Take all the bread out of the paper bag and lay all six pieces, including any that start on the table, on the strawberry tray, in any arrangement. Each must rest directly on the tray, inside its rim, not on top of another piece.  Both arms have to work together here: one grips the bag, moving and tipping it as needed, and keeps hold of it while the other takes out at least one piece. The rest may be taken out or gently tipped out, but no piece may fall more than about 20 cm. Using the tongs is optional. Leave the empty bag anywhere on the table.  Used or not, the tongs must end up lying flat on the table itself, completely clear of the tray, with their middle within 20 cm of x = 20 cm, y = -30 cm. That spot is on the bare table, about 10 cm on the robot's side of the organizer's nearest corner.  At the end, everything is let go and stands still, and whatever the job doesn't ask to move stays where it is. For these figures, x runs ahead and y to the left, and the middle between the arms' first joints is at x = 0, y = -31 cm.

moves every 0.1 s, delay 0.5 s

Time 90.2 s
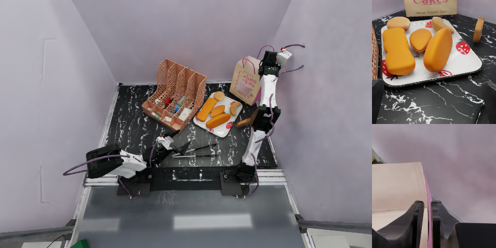C559 R634671439573541555560499420005 L496692345572476565567499426088

R501501494500500502532
R502501494500500502532
R502501495500500502527
R502497495
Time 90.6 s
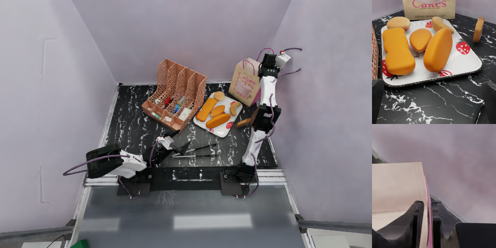C559 R635676440573542554560500420006 L496692345572476565567499426088

R502493496
R502492496
R502492496
R501492496
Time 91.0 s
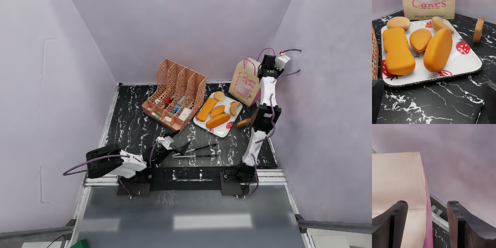C559 R635678440573543554560500420035 L496692345572476565567499426088

R500492497
R499493498
R499496499
hold
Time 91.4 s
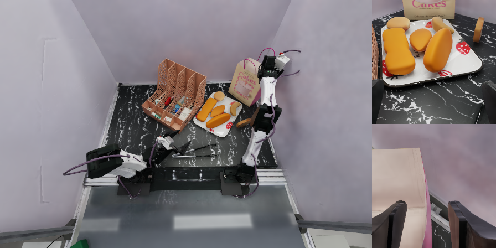C559 R635679440572544554560500420036 L496692345572476565567499426088

R499502501
R500503501
R500502501
R500502501
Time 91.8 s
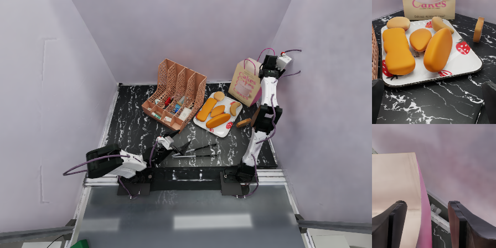C559 R636676439572543555560502420036 L496692345572476565567499426088

R500502501
R500502501
R500502501
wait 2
R495488495499501498500
R491475489498502496500
R487464482498502495500
R483452478500501495500
R481442474503501495500
R483432470507501495500
R485428464511502495500
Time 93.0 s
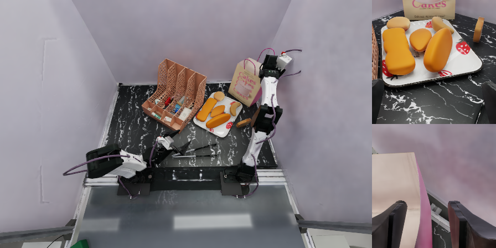C559 R636676438572543555560502420036 L496692345572476565567499426088

R486432460512502495500
R485453455509503496500
R484476455506504497500
R487494465503504498500
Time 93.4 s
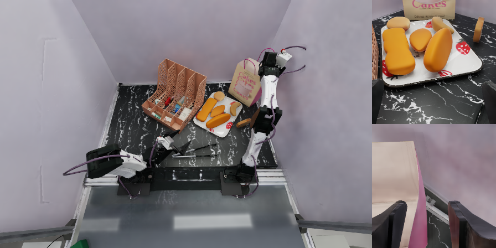C559 R631668434573543553559499420036 L496692345572476565567499426088

R484506472502503500500
R480511476503503500500
R480512479503503501500
R475513489503501500540
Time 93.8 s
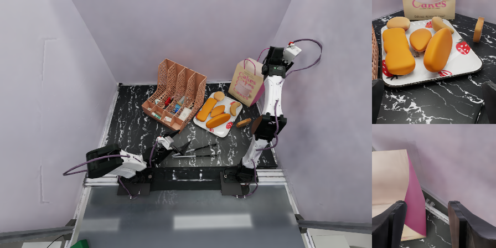C559 R626650421575535556559505419036 L496692345572476565567499426088

R473513501504500500540
R469522507502499501540
R476520508501499501517
R477521511500499501512
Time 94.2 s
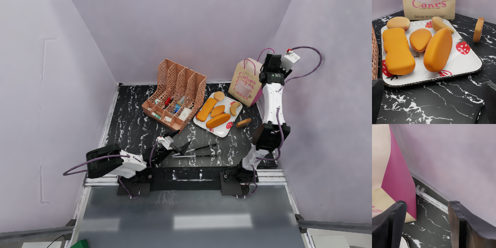C559 R621653410575537555558504418036 L496692345572476565567499426088

R478520514501500500500
R473526518500499500500
R476527517
R477532520497499500500
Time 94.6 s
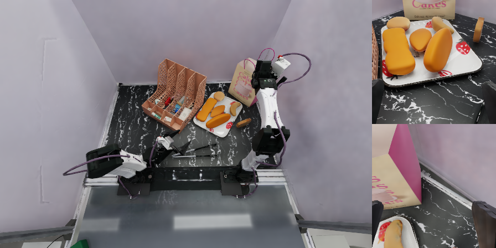C559 R613657408574537557559505420078 L496692345572476565567499426088

R477536521496499500500
R472540523496498501500
R475536520497498500500
R476537520495498500500
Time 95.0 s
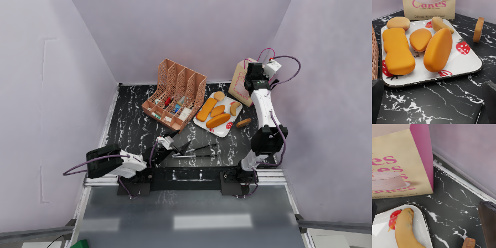C559 R603663411570538560563506423090 L496692345572476565567499426088

R477538520494497499500
R474540523493496499500
R476534520494496499500
R476532523494494501500
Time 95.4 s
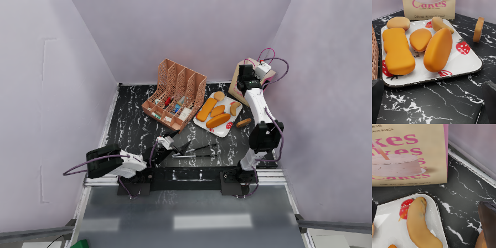C559 R595670416567541562566506425090 L496692345572476565567499426088

R476529526495492503500
R473530532495490504500
R474527528495490504500
R472529529494489504500
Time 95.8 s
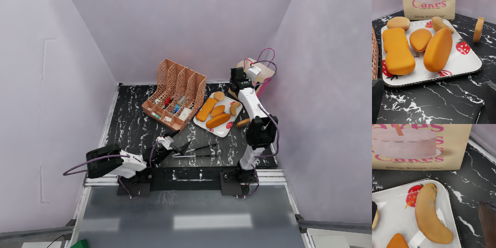C559 R588680420564546562569501428090 L496692345572476565567499426088

R472530530493488504500
R470532533493486505500
R475530525493488503500
R475535523491488503500
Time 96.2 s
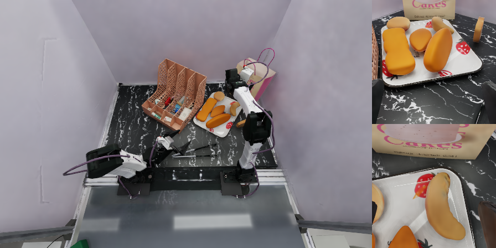C559 R583689425559551563573499432090 L496692345572476565567499426088

R474535524490487503500
R472534528490487503500
R477532520490488502500
R480531516491490501500
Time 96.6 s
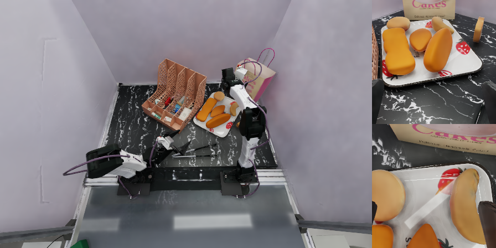C559 R576696433550557566579501439090 L496692345572476565567499426088

R484525514493491500500
R486519517496493500500
R487518517497494499500
R488519513496494499500
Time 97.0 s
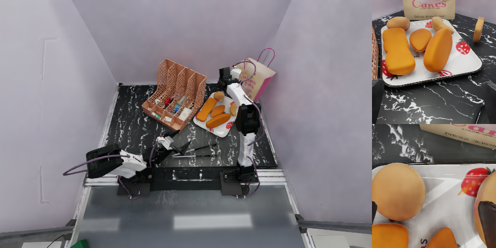C559 R571703441541562566584502446090 L496692345572476565567499426088

R489518511496495499500
R490518509496495499500
R491516509497495499500
R491516509497495499500
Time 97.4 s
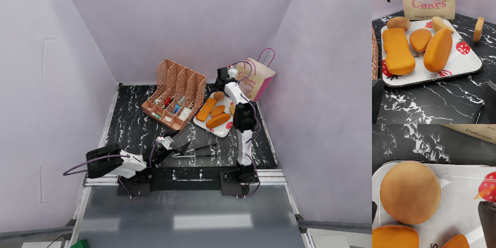C559 R568708445536566566587502451090 L496692345572476565567499426088

R491516509497495498500
R492514507497496498500
R493514504497496498500
R494512502496497498500
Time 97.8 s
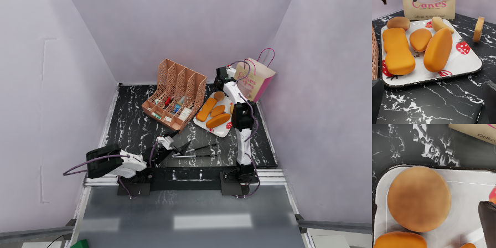C559 R566710448534566567588503452090 L496692345572476565567499426088

R494511502497497498500
R494511502497497498500
R494512502497497498500
R495511502497497498500
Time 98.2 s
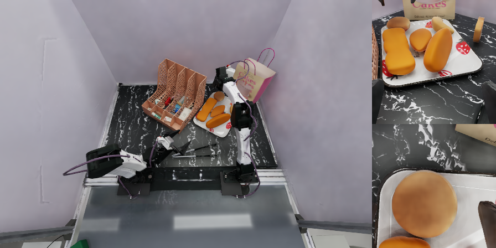C559 R566712450533566567588503453090 L496692345572476565567499426088

R496508501498498499500
R499503500
hold
R501497500
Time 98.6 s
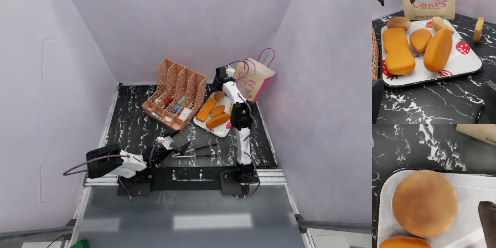C559 R565712451533567567589502454090 L496692345572476565567499426088

R501497500
R501497500
R501497500
R501497500
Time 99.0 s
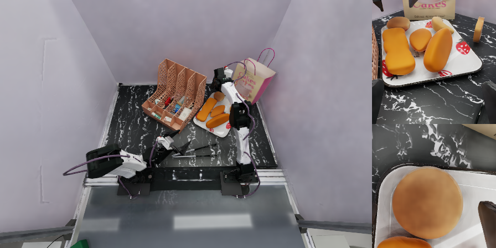C559 R564716451532568566590500456090 L496692345572476565567499426088

R501497500
R501497500
R501497500
R495510507505500501500
R489522513509500502500
R488526514510500502500
R489530508507500501500
R492529504504501501500
R496533500501501500500
R502535493498502499500
R504538487496502499500
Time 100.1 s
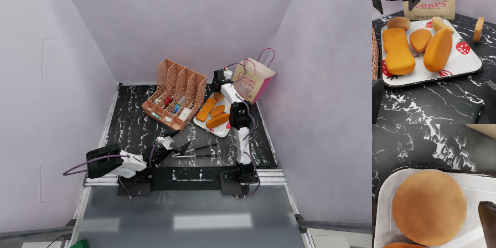C559 R564718452532567567590501456090 L496692345572476565567499426088

R504533488495502499500
R503522492497502499500
R501510499500502500493
R501509499500502500493
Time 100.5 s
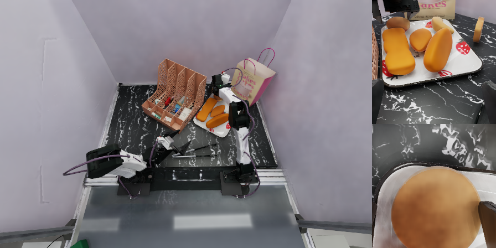C559 R561727452530565569591503458090 L496692345572476565567499426088

R501510499500502500486
R501510498499502500486
R501510498499502500486
R501510498499502499486
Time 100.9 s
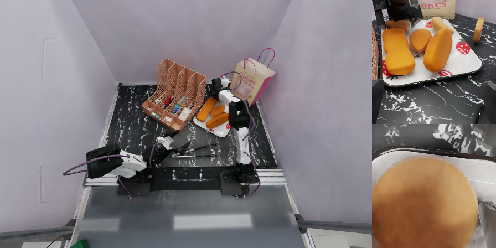C559 R562733449531568567591500458089 L496692345572476565567499426088

R502509497499501499486
R501509497499501499493
R501508497498500499493
R505494495500503500493
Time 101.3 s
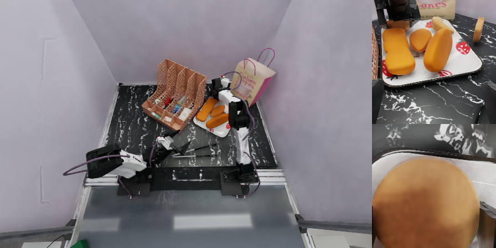C559 R562733449531567567591501457077 L496692345572476565567499426088

R509482492501506500490
R516481485501509500490
R522480477501510500490
R523485474500509500490
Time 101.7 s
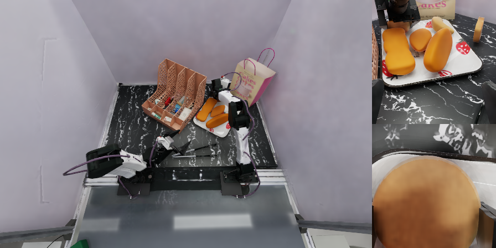C559 R562734450532567568590502456075 L496692345572476565567499426088

R521490475499507500490
R518498482498505500490
R517505484496503500490
R514504486496502499490
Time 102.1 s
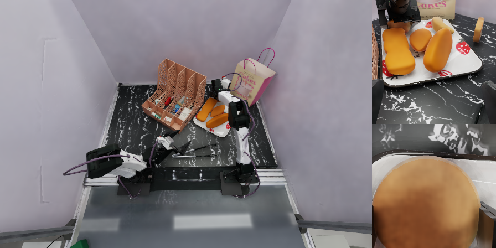C559 R562734449534566567588503453075 L496692345572476565567499426088

R514504486495502499490
R514504486494502499517
R514504486494502499517
R514504487494501499514
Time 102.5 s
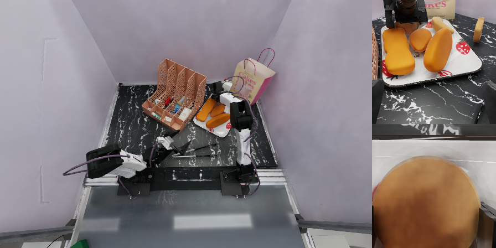C559 R566734443538565565585503448075 L496692345572476565567499426088

R510501489495501499500
R508501490495500499500
R506500491495500500500
R503500493496499500500
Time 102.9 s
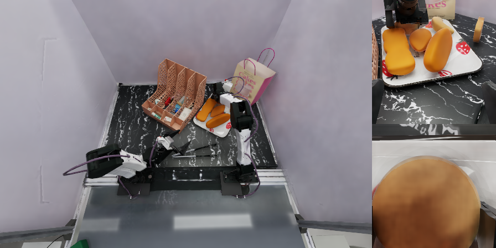C559 R566735443539565566585504447083 L496692345572476565567499426088

R500485486493499500500
R499470477490498499500
R499453475493502502500
R498438480499505505500
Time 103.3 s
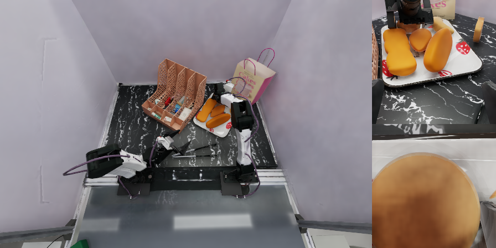C559 R569735441541566564584501445090 L496692345572476565567499426088

R503436484506510507493
R509438486510513509493
R511447488511514508486
R515463482507514508486
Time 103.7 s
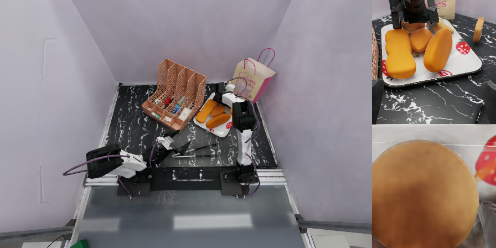C559 R571735434542572556583495445090 L496692345572476565567499426088

R515476477504513507486
R515483472502513507486
R509483484505510506486
R510478487507510506486
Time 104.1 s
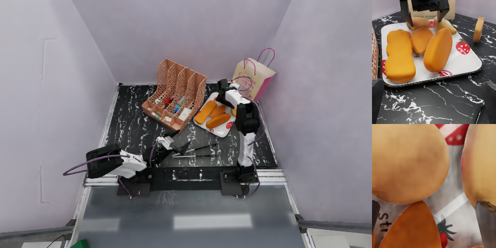C559 R574723424543577547579494439083 L496692345572476565567499426088

R512475488508510505490
R515476484507510505494
R519476480506512505500
R519478479506512505500
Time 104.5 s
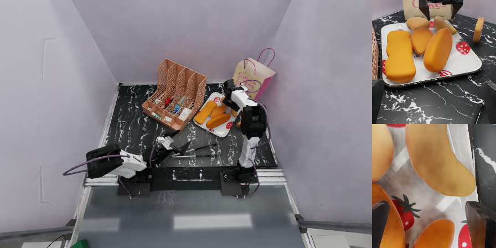C559 R580720412545582537570494429064 L496692345572476565567499426088

R516481479505512505500
R511484488506509504500
R509485494507508503500
R509485499508507503500
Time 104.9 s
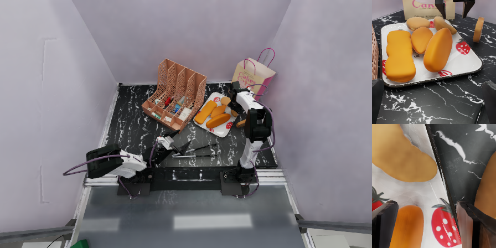C559 R585718404545584531564494423051 L496692345572476565567499426088

R509486500508506502500
R509485503509505501500
R507485506509504501500
R505485508509503500500
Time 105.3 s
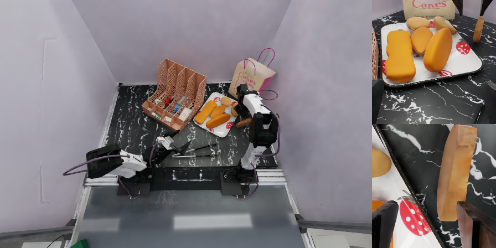C559 R592715392545587522554494416051 L496692345572476565567499426088

R505486510509503500500
R505487509509503500500
R505487510509503500500
R505486510509503500500
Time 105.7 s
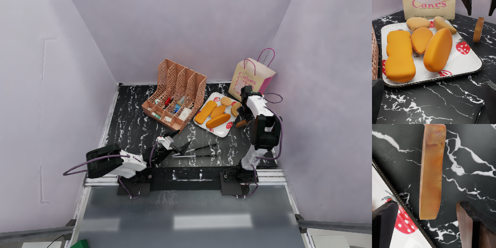C559 R595715387544588518549494413051 L496692345572476565567499426088

R503486513509502499500
R501487515509501499500
R500488516509501499500
R500488517509501499500
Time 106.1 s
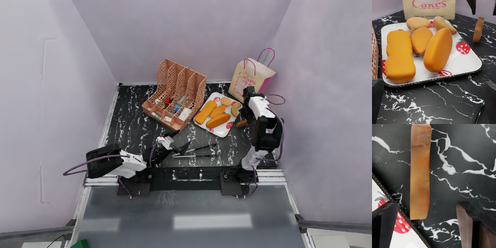C559 R597714385543589517546494412051 L496692345572476565567499426088

R499488517509501499500
R500488517509500499500
R500489517509500499500
R500489516508500499500
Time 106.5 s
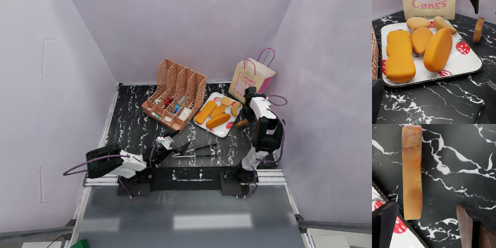C559 R598714383543589515544494411051 L496692345572476565567499426088

R500491513506500499500
R500493510504500499500
R501495507
R500497504
hold
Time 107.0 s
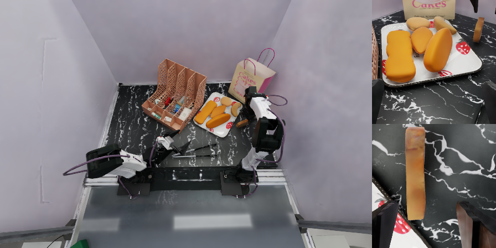C559 R598713384544588518544497410051 L496692345572476565567499426088

hold
hold
hold
hold
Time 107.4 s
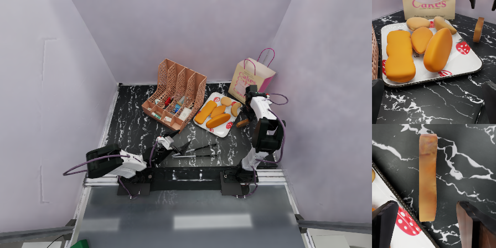C559 R599711387544587522543501410051 L496692345572476565567499426088

R496513507499500507500
R491525516498501515500
R495538519498502515500
R501550519498503513500
R502554504496503509500
R500553492494502507500
R497548480492501506500
R497542476491500505500
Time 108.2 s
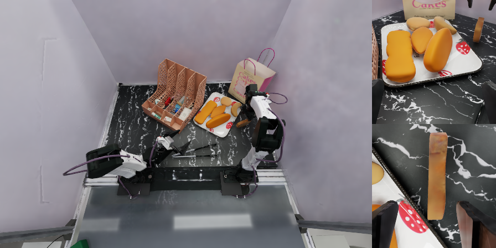C559 R597712390540589523543504410051 L496692345572476565567499426088

R497538475490500505500
R494537474489500506500
R493537473487500507493
R492538473487500507493
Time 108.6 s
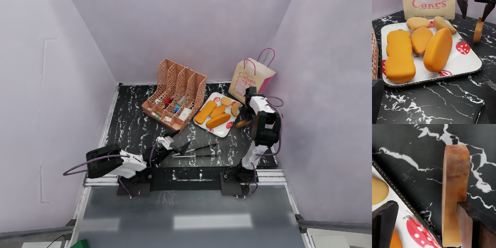C559 R598722393535591521541506409051 L496692345572476565567499426088

R492537474487499507486
R492537475488499507486
R492537476488499507486
R491537478489499508486
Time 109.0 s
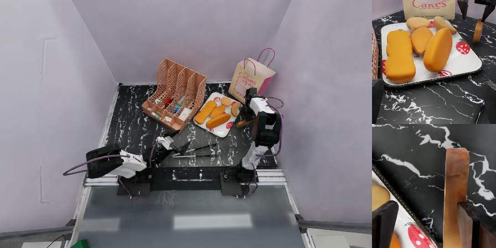C559 R599723394537590524540508409050 L496692345572476565567499426088

R490536480489499508486
R490536481490499508486
R489536483491499508487
R489536484491499508489
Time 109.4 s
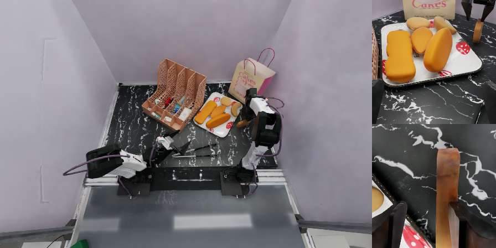C559 R600723393538590522540506408034 L496692345572476565567499426088

R489536483491499508491
R489536483491499508494
R489537481490499508500
R491536478488499507500
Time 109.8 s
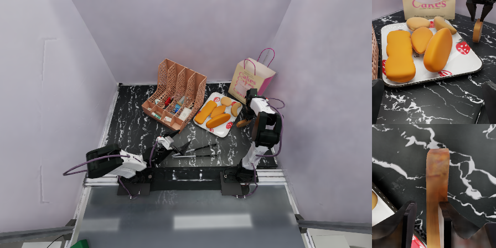C559 R601723391538590520539504408016 L496692345572476565567499426088

R492536476487499507500
R493535474486500506500
R492515463483500505500
R490495453479501504500
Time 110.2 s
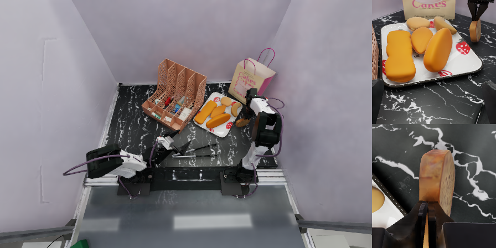C559 R600723393537590523540508409000 L496692345572476565567499426088

R478488451480498503500
R466482456485494502500
R464478474494492501500
R461477484500491500500
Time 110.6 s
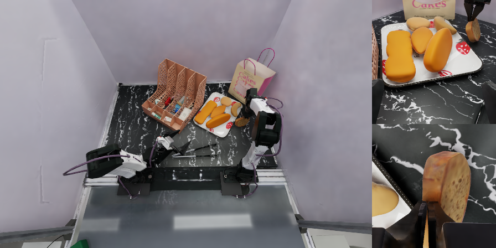C559 R599724396534590528540513409000 L496692345572476565567499426088

R461484485501491500500
R458492482500490500500
R469496483499493500500
R470496489501493500500
